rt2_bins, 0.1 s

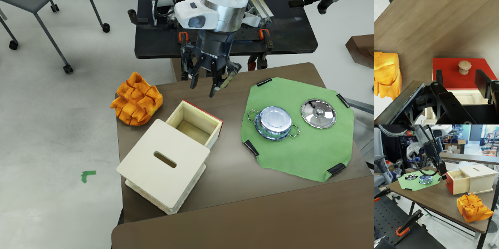R 551 -71 118, 26 -14 -96, 51 86 2, 49. Camera 924 -115 642, -46 1 -89, 0 100 1

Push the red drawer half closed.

0 129 131 126 126 126 128 115
